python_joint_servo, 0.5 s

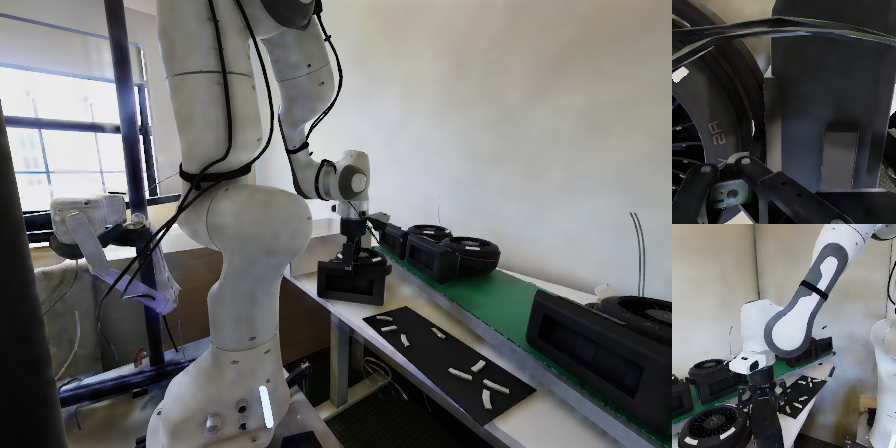R joints 26 -9 4 -155 2 147 -105, 345 203 84, 0 0 -100, -70 -71 0, 86. Camera -75 -438 381, 48 85 -20, 87 -49 1
arm.servo_j([0.460, -0.158, 0.077, -2.713, 0.035, 2.562, -1.839])
arm.gripper.move(0.086)

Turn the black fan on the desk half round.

arm.servo_j([0.459, -0.154, 0.077, -2.707, 0.032, 2.556, -1.839])
arm.gripper.move(0.065)
